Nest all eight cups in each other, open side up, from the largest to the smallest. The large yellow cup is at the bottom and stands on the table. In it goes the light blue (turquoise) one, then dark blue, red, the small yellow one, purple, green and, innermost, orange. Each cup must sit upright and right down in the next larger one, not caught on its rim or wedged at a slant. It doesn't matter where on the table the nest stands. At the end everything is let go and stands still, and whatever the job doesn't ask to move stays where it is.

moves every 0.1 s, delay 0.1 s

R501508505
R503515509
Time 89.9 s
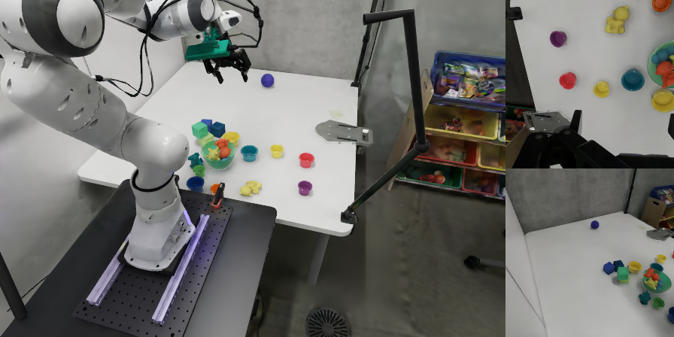C543 R484621479529595509409524533088e419532366

R505527517
R507537523499501501500
R509539524
R510542526498503502500
R512543527498503502500
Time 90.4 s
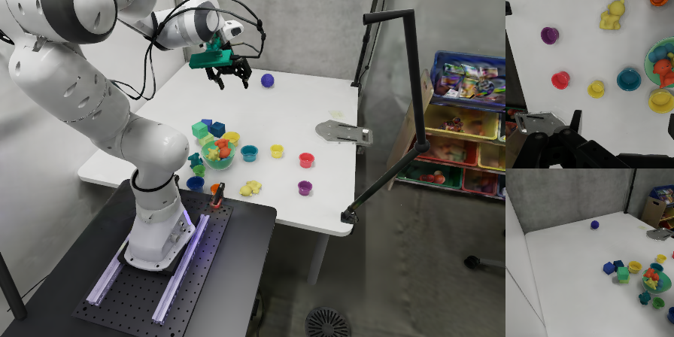C543 R484632485526596510408522533088e424529375

R513543529499504502500
R512532524499503501500
R512533525498503501500
R511534526498503502500
R511538528499504503500
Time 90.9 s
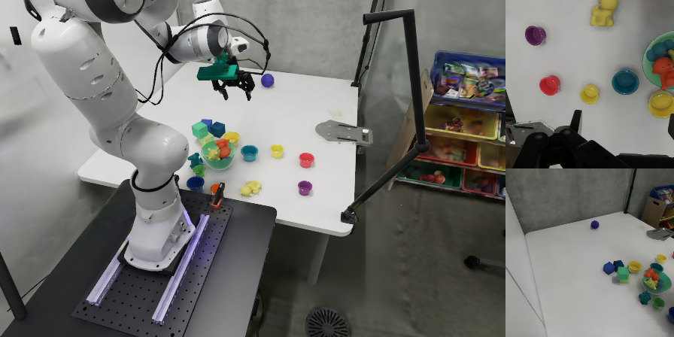C543 R486645491523597508408519535088e430527389

R510531524499503502500
R511534524499504503500
R511537525499504504500
R511541527499505504500
R509534523499504504500
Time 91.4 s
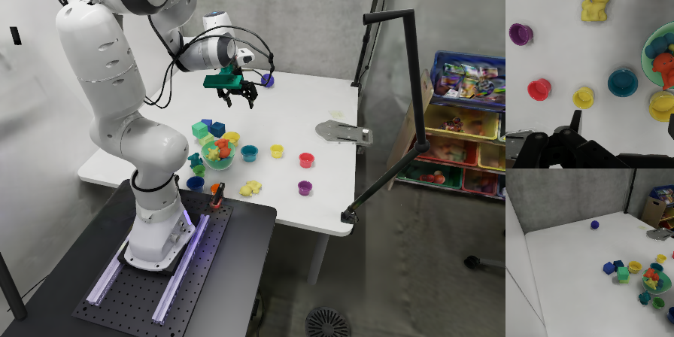C543 R488658498519598506409515538088e438529404

R508537523499504505500
R508539524499505505500
R508543526499505506500
R507535522499504505500
R508538522499504505500
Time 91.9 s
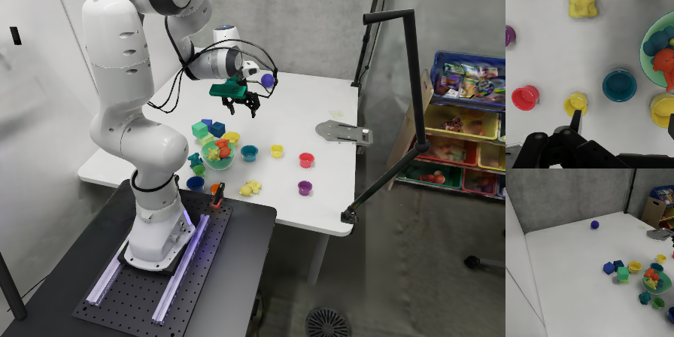C543 R489671503514599503409511541088e444533416

R508540522500504505500
R507544524500505506500
R506536520500504505500
R506539520500503505500
R506541520500503505500
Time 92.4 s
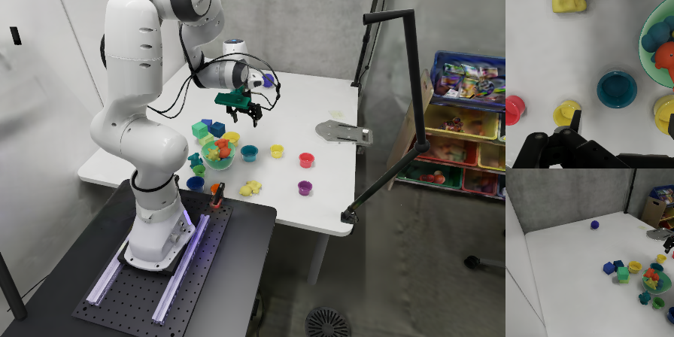C543 R491685508508600501411507545088e452541429

R506545521500503505500
R505537518500502504500
R505540518500501504500
R504542517500501504500
R504545517501502504500
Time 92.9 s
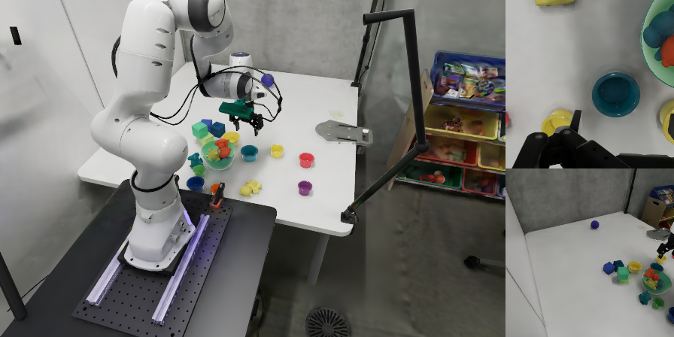C543 R492699512504600499412504548088e458550439

R504538515501501504500
R504536514501501503500
R504531512
R504527511
R503523510
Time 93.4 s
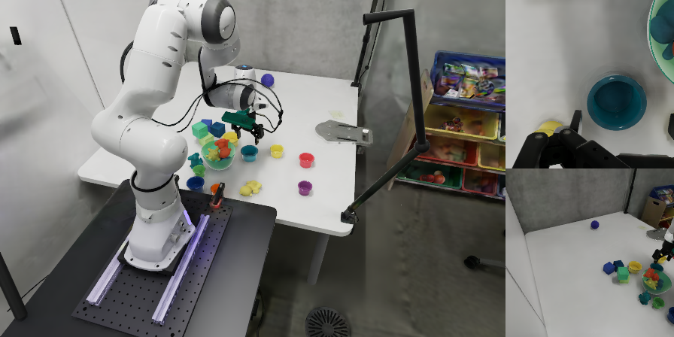C543 R492711513502600499413502549088e462557445

R503520509
R503515509
R504513508501500501500
R504512507
R503512507
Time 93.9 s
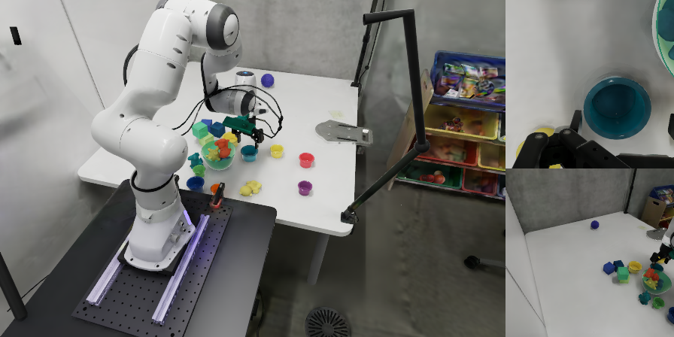C543 R492717514501600499413501549088e463562448

R503512506
R503512506
R503509506
R504506506
R504504505
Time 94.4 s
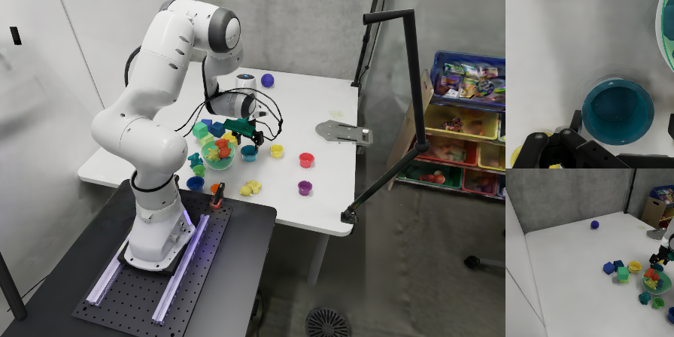C543 R492720515501600499413501549088e464564450

R504503505
R503502505
R503502505
R503502504
R502502502
R501502501
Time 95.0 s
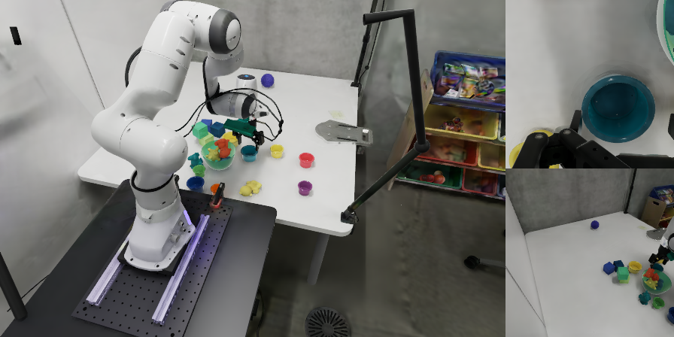C543 R493720516500600500413500550088e464565450

hold
hold
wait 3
R502503502
R504506504
R504507504
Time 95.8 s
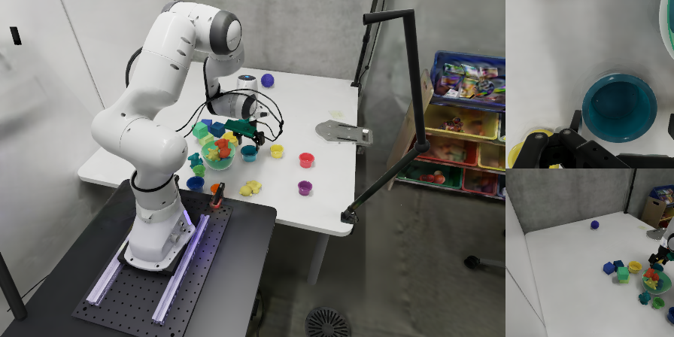C543 R493721516500600500413500549088e465566451

R503510502
R502511500
R501511499
R501509499
R501508498
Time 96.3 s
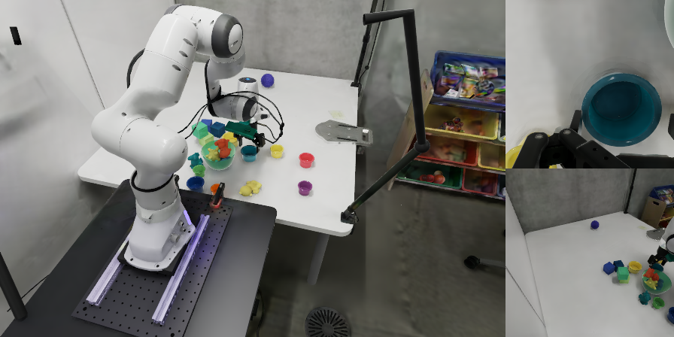C543 R493724517500600500413500549088e466568452

R500508496
R501506496
R501504497
R502502497
R502500498
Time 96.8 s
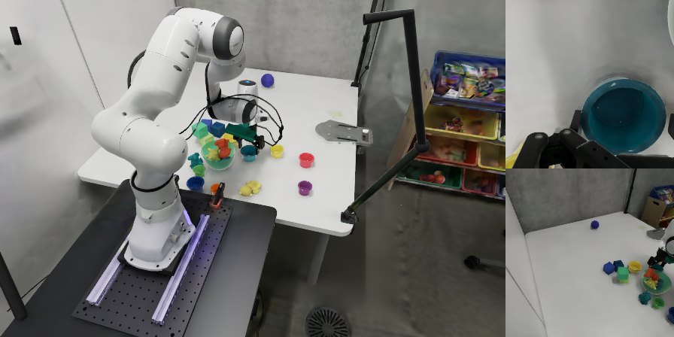C543 R493726516500600500413500549088e466570452

R502500498
R501500498
hold
R500501499499500500479
R500501499499500500479
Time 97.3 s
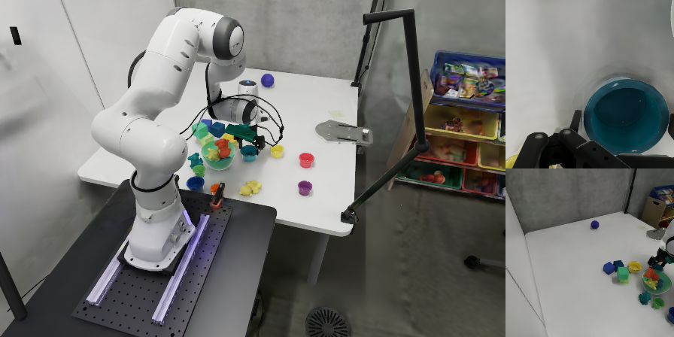C543 R493726516500600500413500550086e466570452

R499501499500500500482
R499501499499500500486
R499501499499500500487
R499501499499500500487
R499501499
R499501499
R499501499
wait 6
R499493499
R499484499500499500490
R494466505500495500490
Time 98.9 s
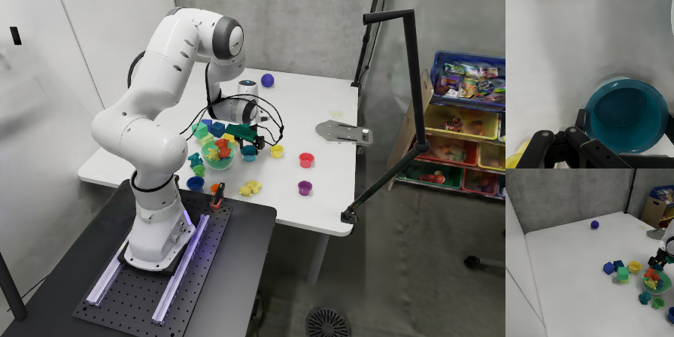C543 R493726516500600500413500549081e465569452

R490448510500490500490
R482444520500485500490
R476447527500482500490
R471456529500481500490
R479470521501486500490
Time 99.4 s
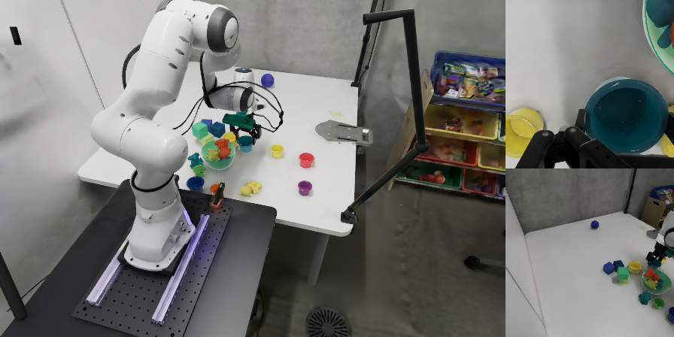C543 R487714523500600499406500535081e462564450

R480481524501486500490
R480488527501485500490
R479490531500483500490
R483492529501486500490
R485496528501489500490
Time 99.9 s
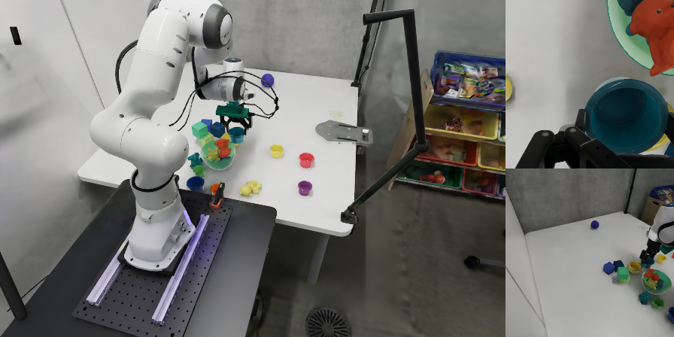C543 R477710532500600499402500519081e458563451

R488499525501492500490
R490500523501493500490
R492500522501494500490
R494499520501495500490
R496498517501496500490
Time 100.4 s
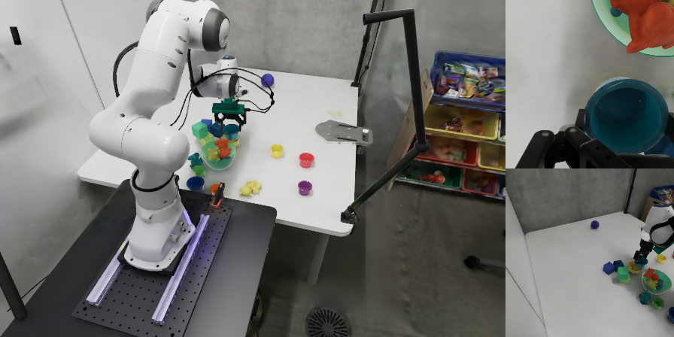C543 R472711538500600499401500512081e457566454

R498499515501497500490
R499500513501497500490
R499501512
R499502512
R500501511
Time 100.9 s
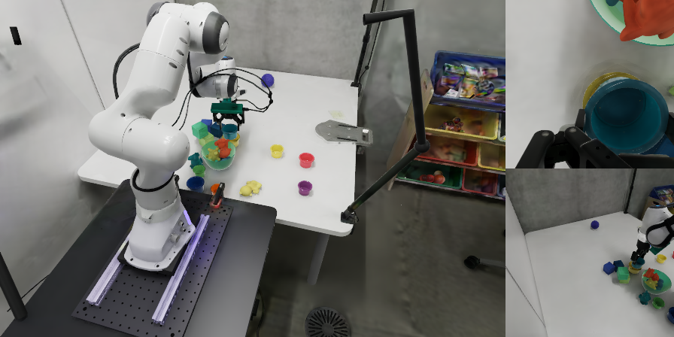C543 R470713540500600498401500510081e456568456

R501498509
R502496508
R503494507
R503493507
R503493507
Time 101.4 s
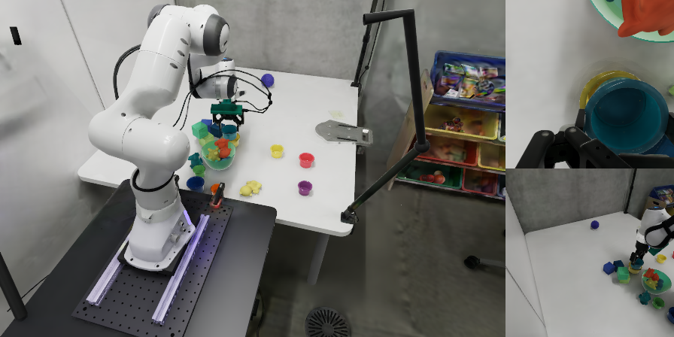C543 R470714541500600499400500510081e456570457

R502494505
R501496503
R501498501
hold
hold
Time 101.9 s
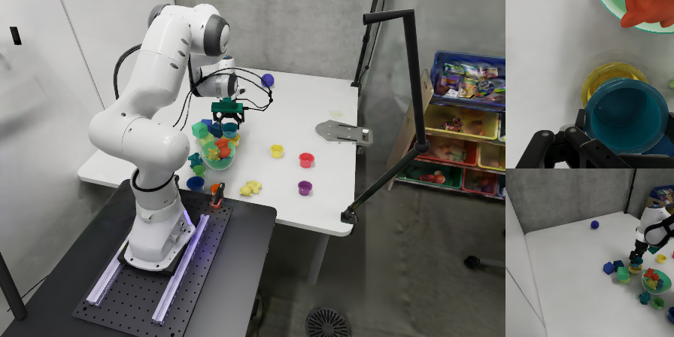C543 R470713543500600500400500509081e456570457

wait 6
R500500498
R501500496
R502502499
R502504501
R502507502
R503511503
R503515504
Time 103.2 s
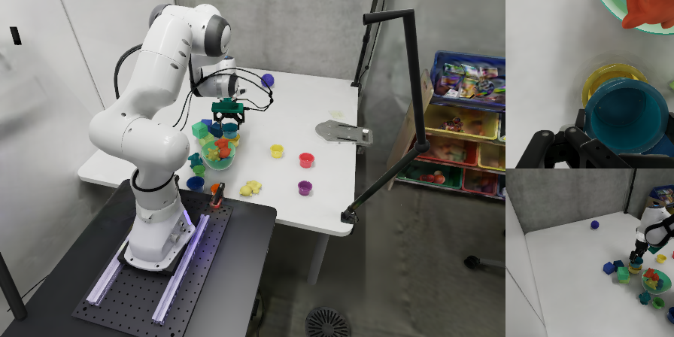C543 R470713543500600499400500509081e457570457

R503518505
R504519505
R504519506
R504518505
R503521502
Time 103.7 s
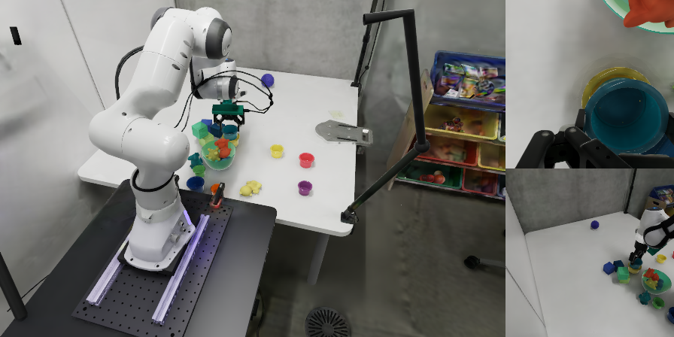C543 R470717543499600498400499508081e458573458

R503519503
R504513504
R505510505503500498490
R505510505503500498490
R504511503503500498490
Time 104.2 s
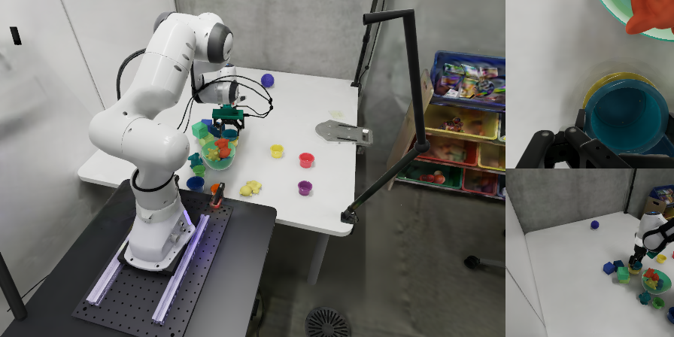C543 R470721541498600497400499508081e458575459

R504510503503500498490
R504508504503500498490
R504506505503501498490
R504504505503501498490
R504503505503501498490
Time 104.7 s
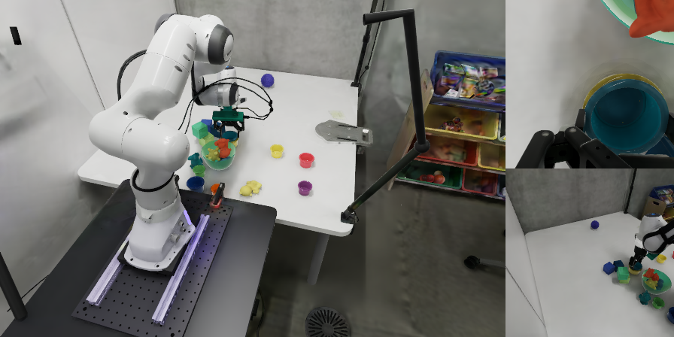C543 R470723541498600497400499508081e458576459

R504503505503501498490
R503503504
R501503502
hold
hold
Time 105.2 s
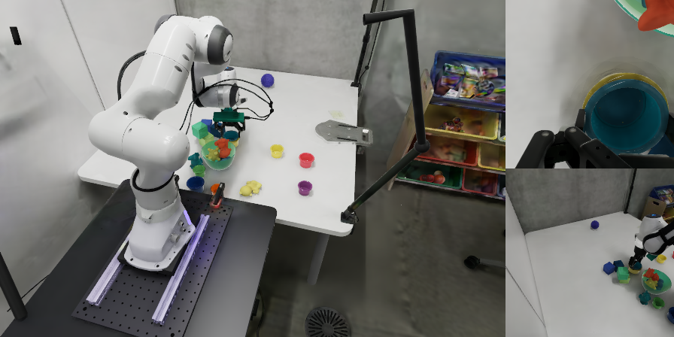C543 R471724542500600500400500507081e458577460

hold
hold
hold
hold
R500499499500500500514
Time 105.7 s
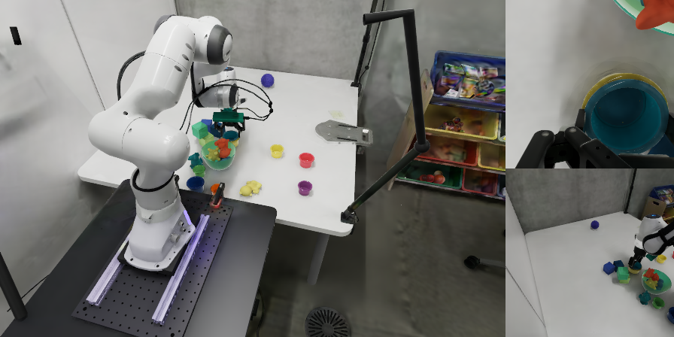C543 R471724542500600500400500509081e458577460

R500498499500500500508
R500490499500500500508
R500483499
R498464496500501500500
R496447491499502500500
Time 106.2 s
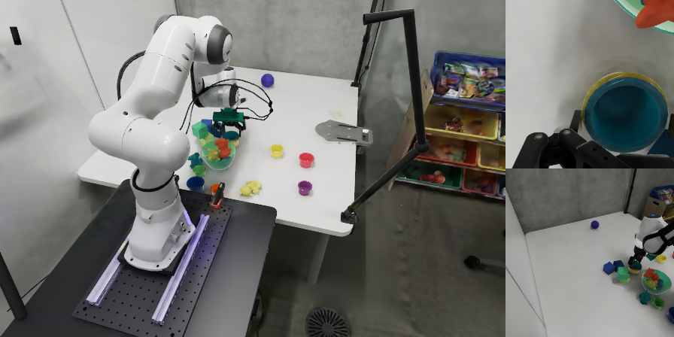C543 R471723543501600500400501509088e457576459

R489437474499504501500
R481432458498506501500
R475444445497507502500
R472457438497508503500
R472468437497508503500
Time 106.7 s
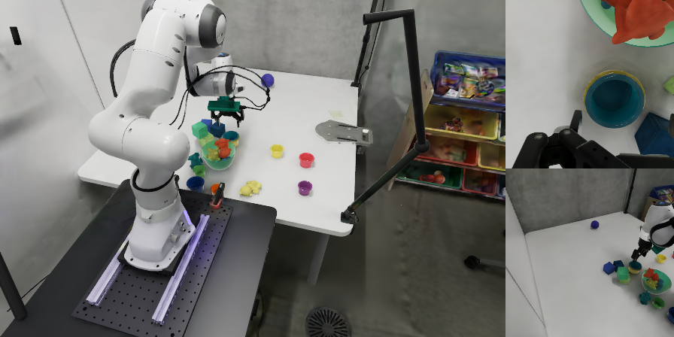C543 R468705535502600501401502515088e454561451

R472479438498509503500
R472485441499509502500
R472488442500510502500
R472489444500510501500
R474489444500510501500
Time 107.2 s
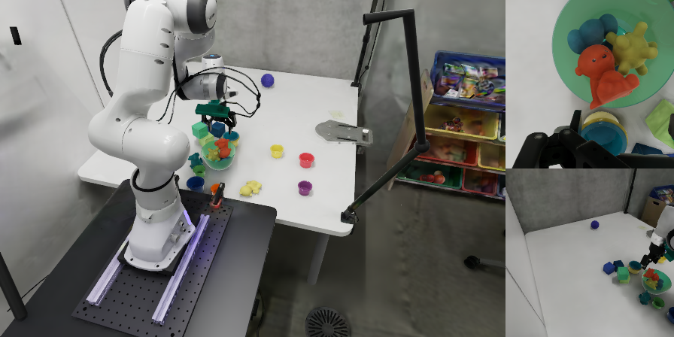C543 R461702519501600500403501525088e450550443

R476488445500510501500
R477488445500510501500
R478488445500511500500
R478489445500511500500
R478490445500510500500
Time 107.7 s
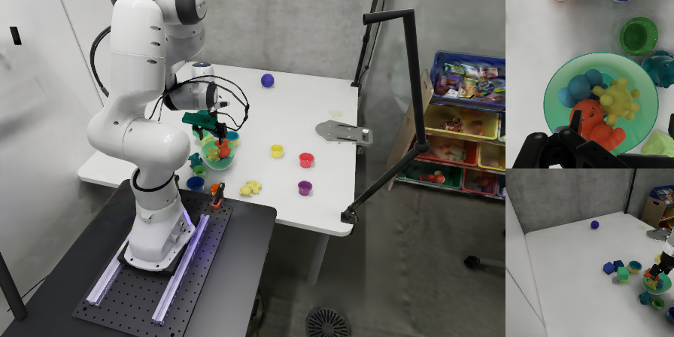C543 R452702499500600499408500538088e445543436

R478490446500510500500
R478490446501510500500
R479495447501509500500
R479499448501508500500
R480503449500508500500
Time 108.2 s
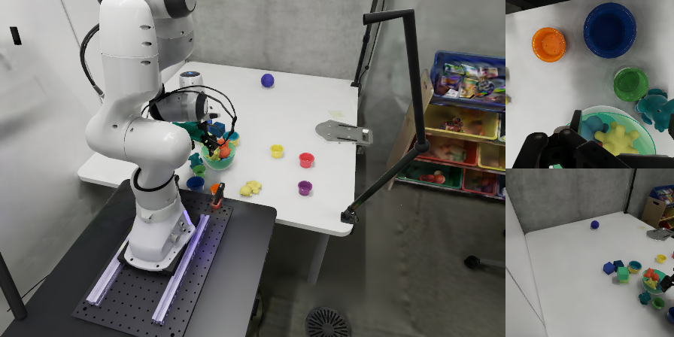C543 R444703482500600500413500549088e440540432

R482512454500507500500
R484520460500506499500
R486525466500505499500
R490523475499503500500
R494526483
